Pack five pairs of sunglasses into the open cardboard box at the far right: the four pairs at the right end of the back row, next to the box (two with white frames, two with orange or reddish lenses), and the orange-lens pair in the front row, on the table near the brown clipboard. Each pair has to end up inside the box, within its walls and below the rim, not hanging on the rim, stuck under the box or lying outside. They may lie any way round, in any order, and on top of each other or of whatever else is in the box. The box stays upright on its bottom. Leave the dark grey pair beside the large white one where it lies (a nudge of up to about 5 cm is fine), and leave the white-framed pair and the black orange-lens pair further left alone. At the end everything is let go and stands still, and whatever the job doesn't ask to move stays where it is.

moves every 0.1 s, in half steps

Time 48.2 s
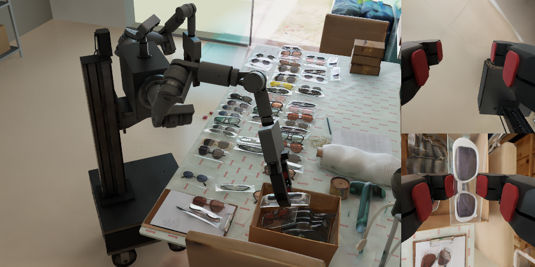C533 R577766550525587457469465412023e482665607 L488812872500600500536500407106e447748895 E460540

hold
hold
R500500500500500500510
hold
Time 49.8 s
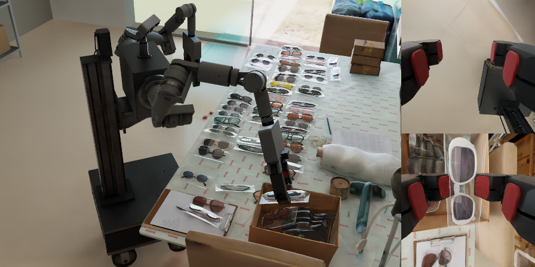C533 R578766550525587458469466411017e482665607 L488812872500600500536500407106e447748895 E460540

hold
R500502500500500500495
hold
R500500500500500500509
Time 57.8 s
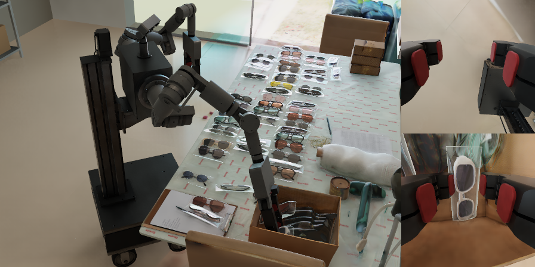C533 R572806549526587458470466411062e487669602 L488812872500600500536500407106e447748895 E460540

R498464505500500500511
R496448506500500500510
R495430508500500500519
R493418511500500500517
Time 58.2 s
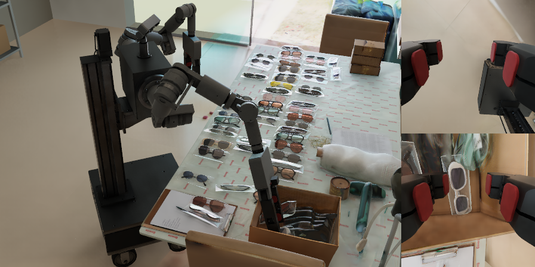C533 R571794551525587458471465411088e481667604 L488812872500600500536500407106e447748895 E460540

R493412511502500499520
R493414511502500499514
R498428524500500500505
R503440539
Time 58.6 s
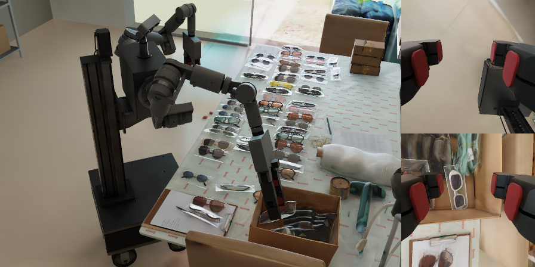C533 R571778553526587458470466411106e475665606 L488812872500600500536500407106e447748895 E460540

R503454537
R501464532
R500480517
R499496503
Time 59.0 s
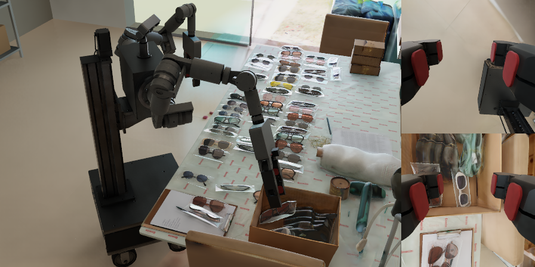C533 R572771560526587458471466411106e475663611 L488812872500600500536500407106e447748895 E460540

hold
hold
R507502525504496501500e501502497
R521502592516488503500e506502494
R530500672529478504500e516504490
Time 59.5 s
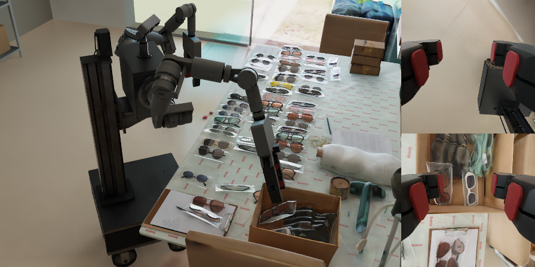C533 R574771573527590467476473407106e476663610 L488812872500600500536500407106e447748895 E460540

R526494725539470507500e521506486
R509482737541466508500e522508484
R494472706535468509500e520508484
R489476634524478506500e513506489
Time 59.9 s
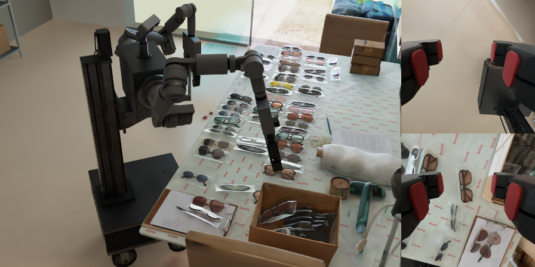C533 R576766617526596497499498400106e479664607 L488812872500600500536500407106e447748895 E460540

R493490551510492503500e505504496
R499500509
hold
hold
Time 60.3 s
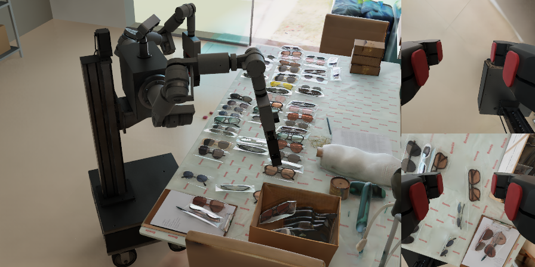C533 R576766621526597500501500400106e482664607 L487812872500600500537500407106e446748895 E460540

hold
R503516501501500502500e513502500
R508556506500498511500e550508503
R512606509499498522500e595518511
R506644504500500530500e620532514
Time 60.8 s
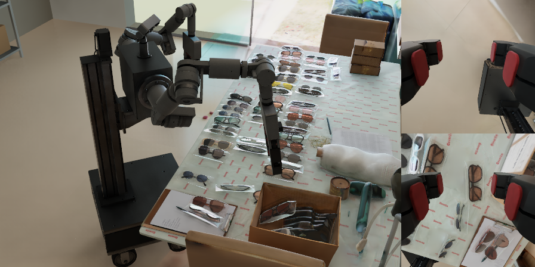C533 R578781621515599500501500400106e492667608 L488812872500600500536500407106e447748895 E460540

R495654498500500530500e620542514
R487636492499502526500e600546511
R487590492500502517500e564534507
R494538496500500506500e524516502
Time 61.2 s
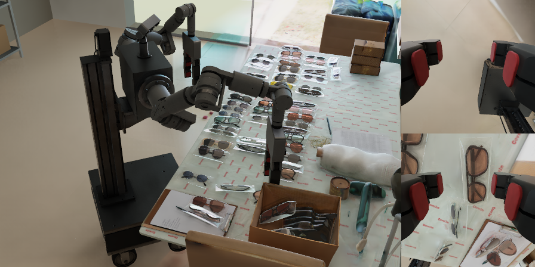C533 R576803620500600499501499400106e510674610 L488812872500600500536500407106e446748895 E460540

R498508501
hold
hold
hold
R497506497500496500500
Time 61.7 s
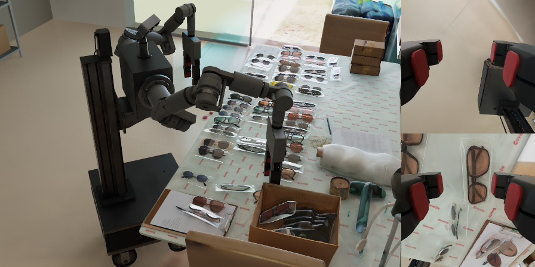C533 R576804621500600500502500400106e510674610 L487812872500600500537500407106e446748895 E460540

R494510494500492500500
R493518492500490500494
R493524492500490500494
R495518493500492500500
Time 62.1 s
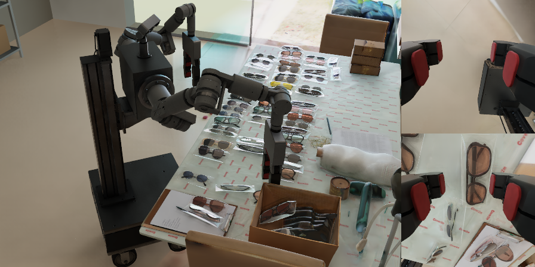C533 R575807620500600500508500400099e510675608 L487812872500600500537500407106e446748895 E460540

R496520495
R497526497
R497518497
R499518498
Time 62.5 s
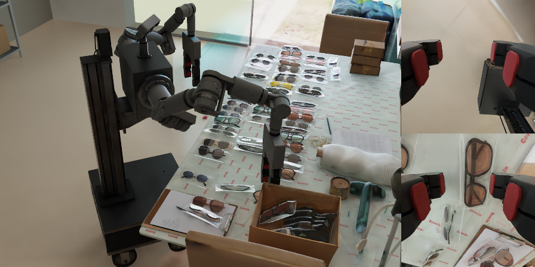C533 R574811619500600500510500400100e510676607 L487812872500600500537500407106e446748895 E460540

R500524500
R500518500
R500518500
R501524502
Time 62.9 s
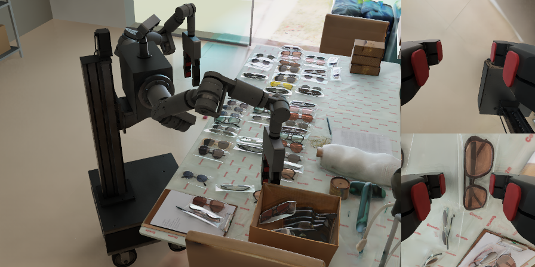C533 R574815619501600500510500400100e511677607 L487812872500600500537500407106e446748895 E460540

R499518503
R499510503500500500489
R499508503500500500490
R499508504500500500490
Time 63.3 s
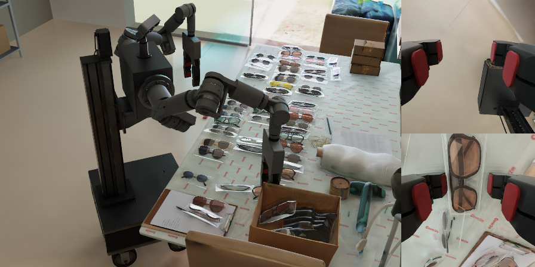C533 R574818620500600500510500400076e512678607 L487812872500600500537500407106e446748895 E460540

R499506504500500500480
R501504502500500500489
R501502502500500500477
R500502500500500500479
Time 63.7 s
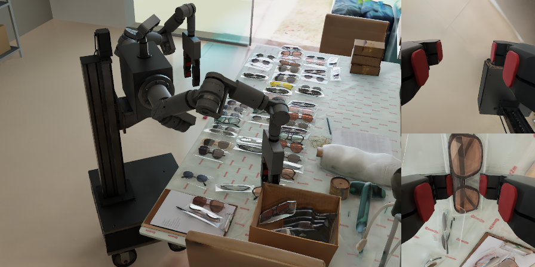C533 R574819620500600500510500400046e513678607 L487812872500600500537500407106e446748895 E460540

R500502500500500500482
R500504500500500500488
R500508500
R500510500500500500481
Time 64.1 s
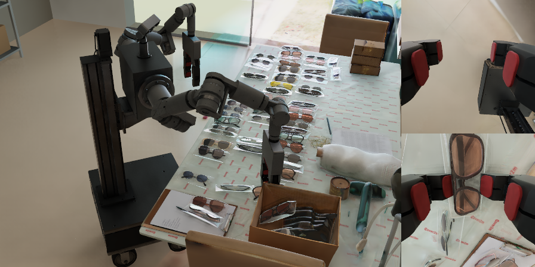C533 R574819620500600500510500400021e513678607 L487812872500600500537500407106e446748895 E460540

R500510500500500500490
R500506500500500500492
R500502500500500500493
R500500500500500500493
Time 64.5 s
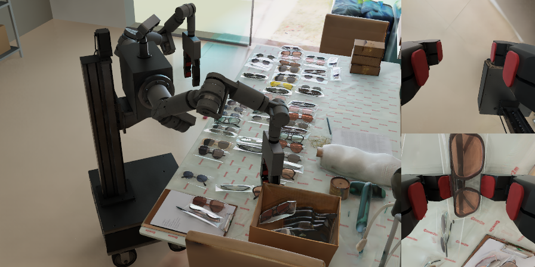C533 R574820620500600500510500400014e513678607 L487812872500600500537500407106e446748895 E460540

R500500500500500500493
hold
R500492500
R500484500
R500470500
R500458500
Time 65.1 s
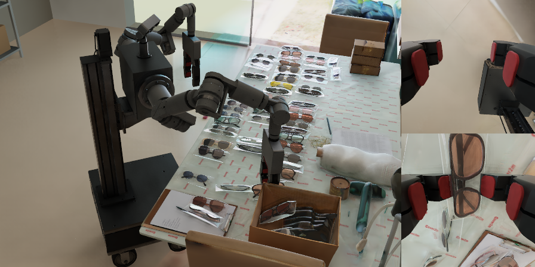C533 R573816619500600500509500400014e512677607 L487812872500600500537500407106e446748895 E460540

R500438500
R500424500
R501408504499510492493
R499396504498518482493
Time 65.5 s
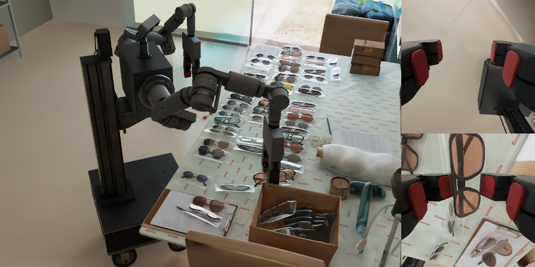C533 R574802619502600499506499400014e506673608 L487812872500600500537500407106e446748895 E460540

R501392508498520477493
R501392510498520477493
R500408511498520477493
R500426511498520477493
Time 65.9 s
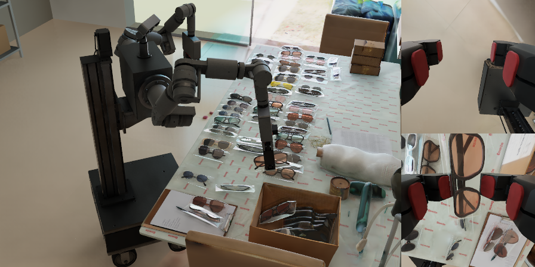C533 R574781623518598497491499400014e487665608 L487812872500600500537500407106e446748895 E460540

R500462506499510485493
R501488502
hold
hold
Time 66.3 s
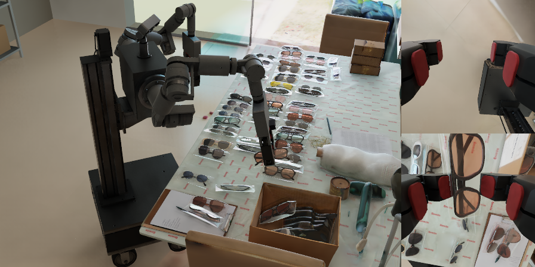C533 R574776623524597496487499401014e480664608 L488812872500600500536500407106e446748895 E460540

hold
R513488472499502498493e499506492
R543462402500506489493e490520461
R561442315500510481493e480540426
R546446254498514482493e476560409
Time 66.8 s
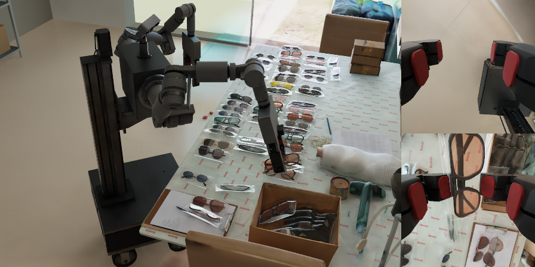C533 R582768603531595495483500401014e479668601 L487812872500600500537500407106e446748895 E460540

R511474244498514488493e480568409
R480504282500514494493e484566425
R474516363501510497493e490546453
R488510447e495520480
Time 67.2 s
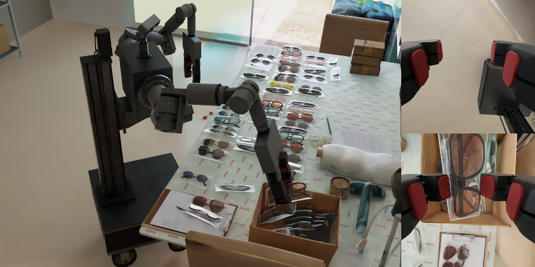C533 R579767557535593490473500404014e475680586 L488812872500600500536500407106e447748895 E460540

R497502492
hold
hold
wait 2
R500514494e495504498
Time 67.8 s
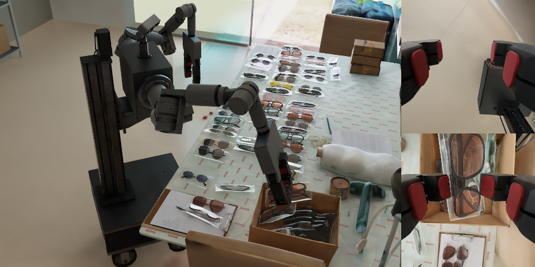C533 R579767557536593490473500404014e475681585 L488812872500600500536500407106e447748895 E460540

R498552484496500499493e487510492
R495596481e478516487
R487626488498502501493e475522484
R482634504e476526481
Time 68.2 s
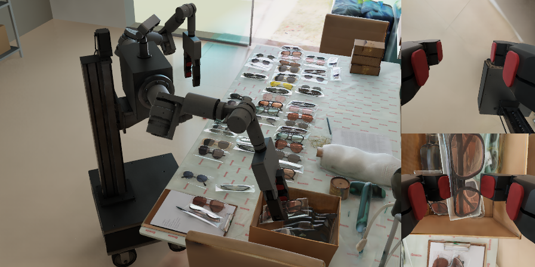C533 R577788555535593488473498404014e471684583 L488812872500600500536500407106e447748895 E460540

R481618519504502499493e477524483
R488576519e486516490
R496528508e494506496
R500504500
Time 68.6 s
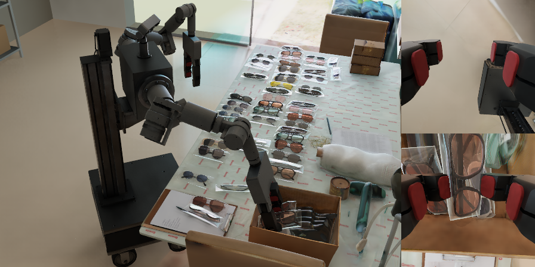C533 R575802558535593490472500404014e469687581 L488812872500600500536500407106e447748895 E460540

hold
hold
hold
R503510501
R505520502502500499493
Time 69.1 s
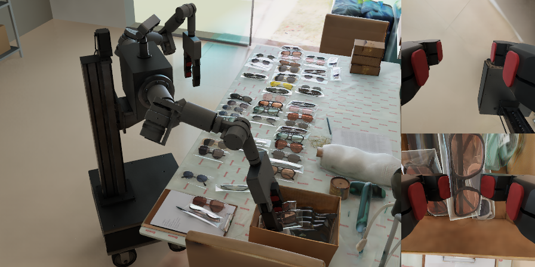C533 R576802558536593489472500404014e468687580 L488812872500600500536500407106e447748895 E460540

R503522503
R501520502
R500516500
R500514500
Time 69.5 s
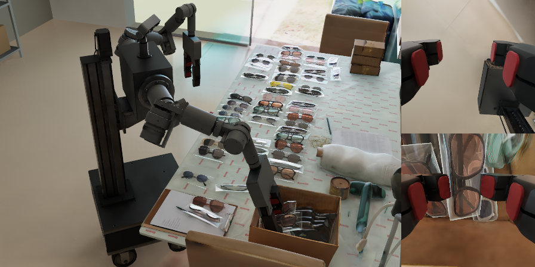C533 R576806558536593490472500404014e469688579 L488812872500600500536500407106e447748895 E460540

R500506500500500500528
R500498500500500500528
R498492501500500500540
R498490501500500500510
